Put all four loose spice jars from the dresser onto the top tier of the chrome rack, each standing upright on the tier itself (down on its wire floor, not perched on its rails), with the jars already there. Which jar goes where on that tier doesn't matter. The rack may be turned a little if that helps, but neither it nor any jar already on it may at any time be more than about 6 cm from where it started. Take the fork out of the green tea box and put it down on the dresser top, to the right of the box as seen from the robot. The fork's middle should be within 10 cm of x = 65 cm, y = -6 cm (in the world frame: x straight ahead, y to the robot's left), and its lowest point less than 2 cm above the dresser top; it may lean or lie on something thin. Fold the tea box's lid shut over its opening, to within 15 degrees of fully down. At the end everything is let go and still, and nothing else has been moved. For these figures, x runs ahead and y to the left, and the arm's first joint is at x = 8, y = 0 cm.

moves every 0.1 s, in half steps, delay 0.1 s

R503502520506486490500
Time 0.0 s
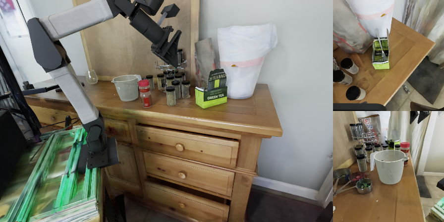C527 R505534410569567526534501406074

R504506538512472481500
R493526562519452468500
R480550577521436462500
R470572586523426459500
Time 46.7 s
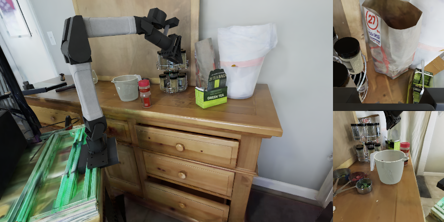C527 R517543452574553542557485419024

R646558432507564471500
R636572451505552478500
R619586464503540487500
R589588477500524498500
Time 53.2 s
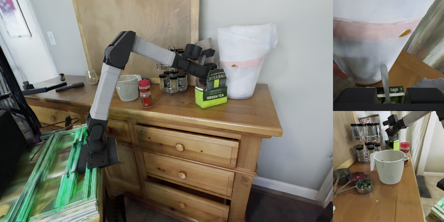C527 R560572438590543508520477405008

R500484500508502492493
R505462503512502482493
R505448505516502475493
R506432507519502468493
R508414506521502460493
R508398506524502455493
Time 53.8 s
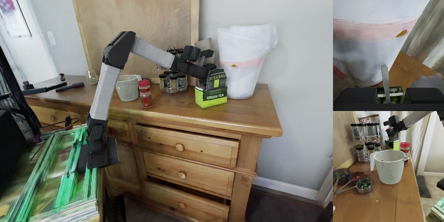C527 R560572438592537508517479404007

R508378508526500448493
R507360513527498444494
R503342514527496446494
R502322514525496446495
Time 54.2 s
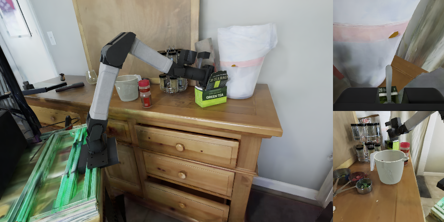C527 R560571437596528508514482403005

R488308511521496460495
R480296509519496468495
R457296494512496491495
R444300481507496511495
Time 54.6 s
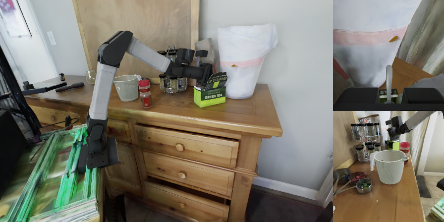C527 R558568437595528510515483403005

R452296465509492512495
R458302449513490509495
R477346425513488511495
R496386402512488515495
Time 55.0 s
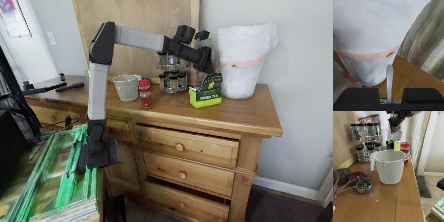C527 R552552435589543514522486403005

R515436397511486520495
R530470406510484522495
R543516435504486526495
R549550457499486529495
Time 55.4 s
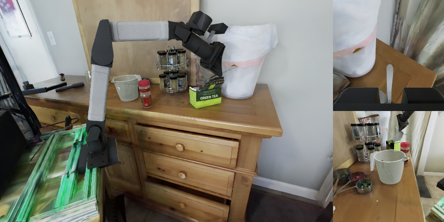C527 R555552416579559516523496403005

R550562485496488526495
R556550500496490517495
R564530517498490500495
R574514522501490487495
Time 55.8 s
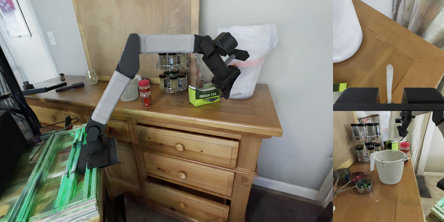C527 R560575411558580516525501403005

R572500523502490477495
R577486520502492468495
R564476515502492467495
R557486514502492468495
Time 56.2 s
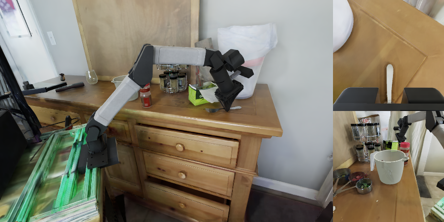C527 R562588412550585516526503403005

R557484514502492468495
R559484514501492471495
R557484514501492471495
R559482514501492471495
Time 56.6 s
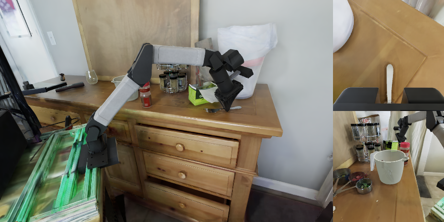C527 R562588412551584516526503403005

R557484514501492471495
R559484514501492471495
R559484514501492471495
R559484514501494471495
R559484514501494471495
R559484514501492471495
R559484514501492471495
R559482514501492471495
R557484514501492471495
R500500500500500500495
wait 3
R501494498500498498514
R502488493500498498511
R496482491499498502511
R493474481495500503500
R494454477
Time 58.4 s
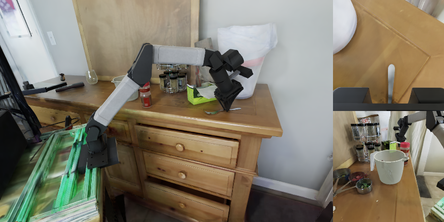C527 R561588413550585518526505404016

R497434474495500497500
R510400473499498482500
R527366475502498467500
R523338478507496447500
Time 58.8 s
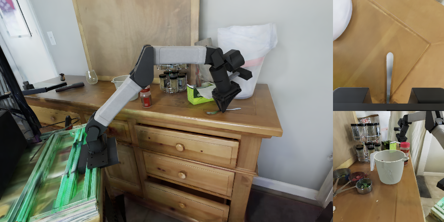C527 R556588411541590516525506403016

R508312475510494434500
R479296481511494421511
R480284493514494408511
R476306512514496401525
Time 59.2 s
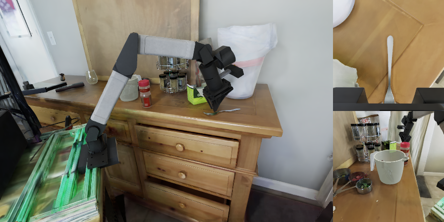C527 R543582407543588518525507403025

R474330529516498401518
R476366553515500403528
R479386571515502405515
R496396588517506405517
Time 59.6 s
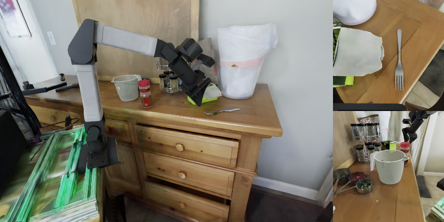C527 R526575410561576523529506405061

R507396593521510404506
R527396596524512407507
R533394597527510413500
R533404582525506428500
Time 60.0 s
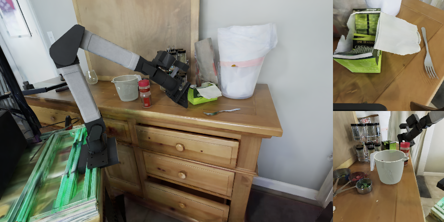C527 R514583425573563527534500406074

R527418567521502443500
R536410543519504454500
R543408524518506458500
R547406513519508462500
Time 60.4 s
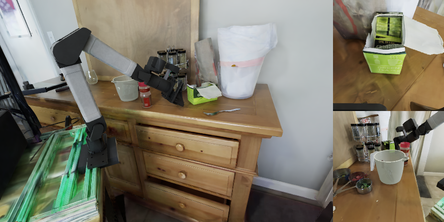C527 R512585434578555530537498407074

R542406512517508463500
R540410511516506465500
R538412511516506467500
R536416511517506469500
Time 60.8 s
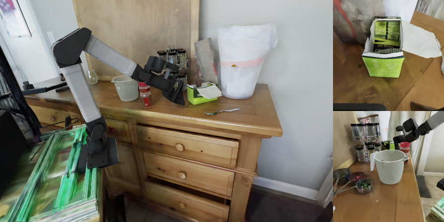C527 R513583434580552529536498407074

R530422513515502471500
R526430512514502476500
R519446512512500481500
R513466509507498488500
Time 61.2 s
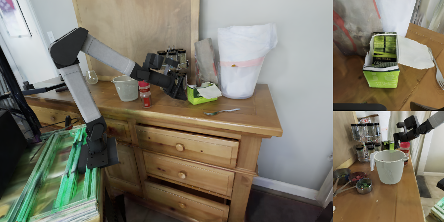C527 R516576435585543530533499406074

R508484506502498493500
R503494503
R501498504
hold
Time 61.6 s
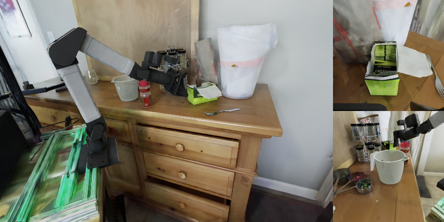C527 R517573435587539531533500406074

hold
R511506512
R521512519502500500500
R534520527
R538532529502502500500
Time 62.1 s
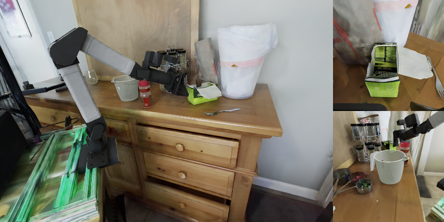C527 R519573436587538531534500406074

R534542527499502502500
R529544524499502504500
R521530517
R514516513
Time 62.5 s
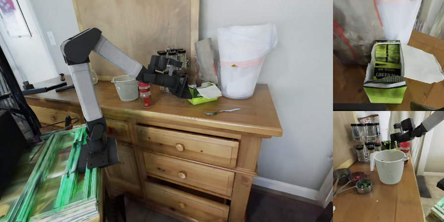C527 R523579439587539531533499406074

R508508508
R506508509
R506510507
R504510507
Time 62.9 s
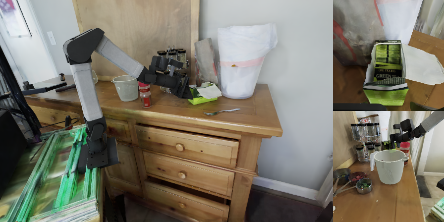C527 R524579440587538531533499406074

R503512505
R501510504
R500506500
hold
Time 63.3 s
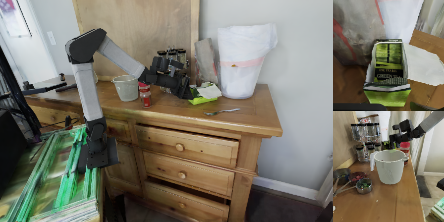C527 R524580441587539530533499406074

hold
hold
R507502502
R512502507
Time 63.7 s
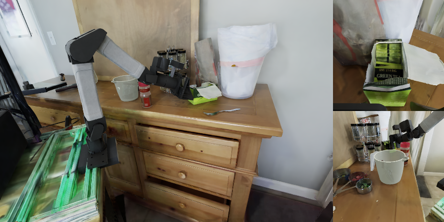C527 R524580441587539530533500406074

R521502511
R525502510
R529504509
R529506507
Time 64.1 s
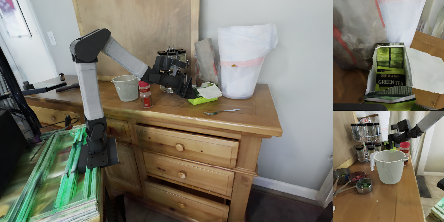C527 R528580443587538530533500406074

R519508501
R509508496
R502506491
R502506491
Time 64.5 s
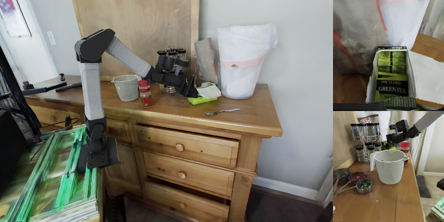C527 R530580445587538530533500406074

R502506491497500503495
R502506491497500503495
R502506493497498503490
R499508496497498503493
R497510497497498503495
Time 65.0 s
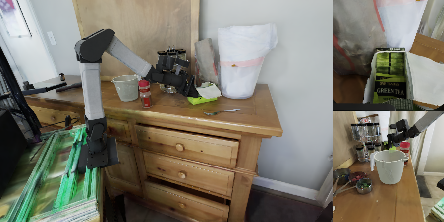C527 R531579444588538530532500405066

R496510499497498503495
R496510499497498503495
R498506490497496505505
R500504484495494505500
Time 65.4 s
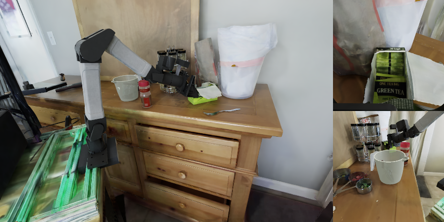C527 R531579444588538530532500405065

R507498478497492505500
R513494472499490502500
R516494467499488502500
R520494464498488500500
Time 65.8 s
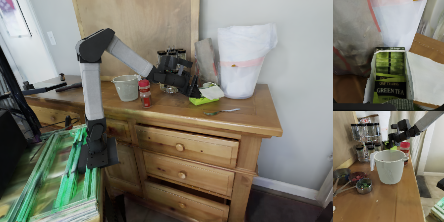C527 R533579441586539533536500407065

R520496464498490500500
R521496468500490500500
R518502473500494500500
R517506477500498498500
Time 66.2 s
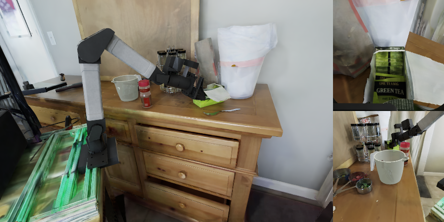C527 R538579434585540536539500408065

R510506489
R503504497
R501504498
R501504498
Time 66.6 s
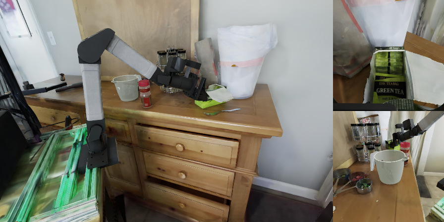C527 R539579432584540536539500408065

R502504500
R501504498
R501504498
R501504498
R501504498
R500504498
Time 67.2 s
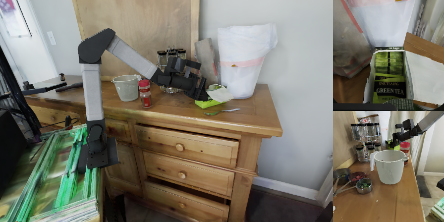C527 R539579432585539536540500408065

R498504499
R498504499
R498504499
R498504499500500502514
R498504499500502502510
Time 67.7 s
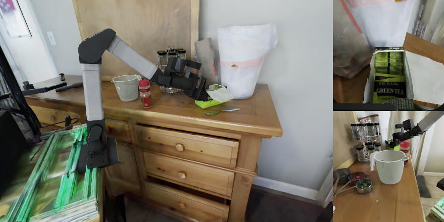C527 R539579432585539536539500408065

R498504499500500502508
R496502501
R496502501
hold
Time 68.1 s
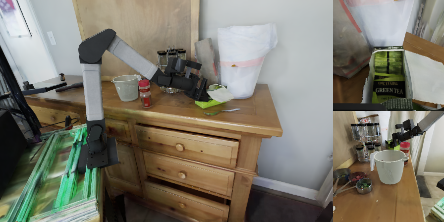C527 R539580432585539536539500408074

hold
R484496496
R468494489
R456488480501502498500
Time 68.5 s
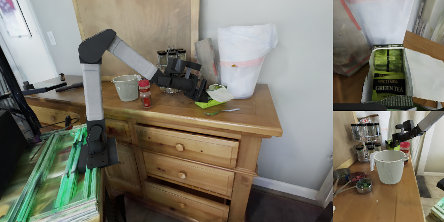C527 R538582431584541536539500408074

R453466477504502491500
R475436467510502475484
R496422460515504463484
R521426443517506454472
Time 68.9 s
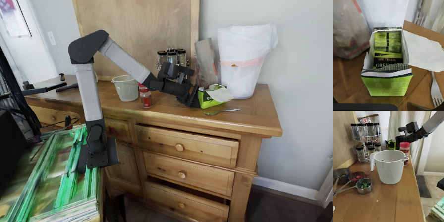C527 R530585426584542535538500408057

R535432435519508452483
R544442439515508455464
R550448446512506458486
R553468466507504469484
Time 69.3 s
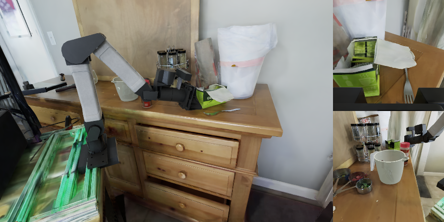C527 R534582413592527530531501405014

R552492478503504481500
R547498496501500489500
R550488508500498492507
R544466511501498487500
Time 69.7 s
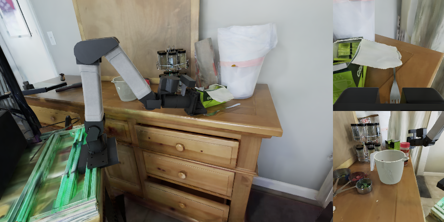C527 R539586409593523527527502404005

R535460510501498487500
R522466507499498490500
R518472508500498492500
R520472507500498492500
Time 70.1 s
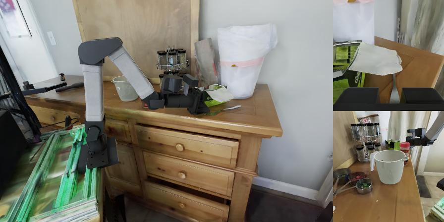C527 R541585409594521527527502404005

R518472506500498492500
R516474506500498492500
R509484504
R505492503
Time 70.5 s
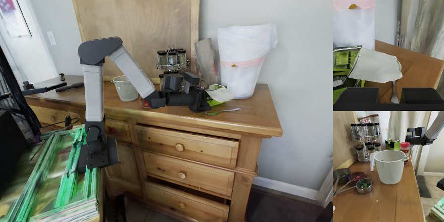C527 R543583410594519527528501404005

R503494503
R502494501
R502494501
hold
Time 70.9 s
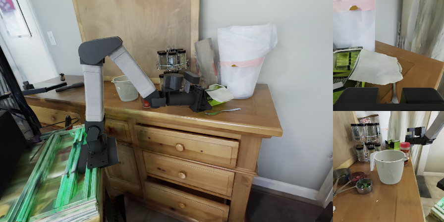C527 R544582410594518528528501404005

hold
hold
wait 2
R512502505
R523502509499500502500
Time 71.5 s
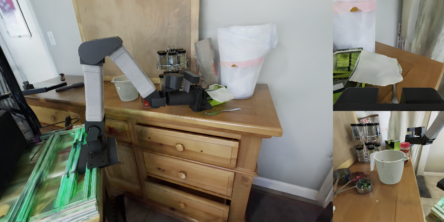C527 R544582410594518528528501404005

R532498512
R534498514
R528502512498502509500
R519512512498502515500
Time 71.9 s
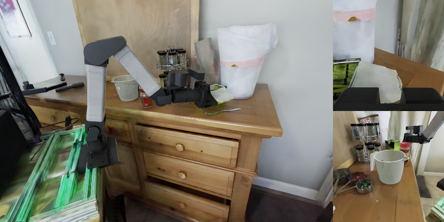C527 R551577412595513528528500404005

R507510511497500519500
R501506510495500522500
R490500511494498526500
R481490513493498529500
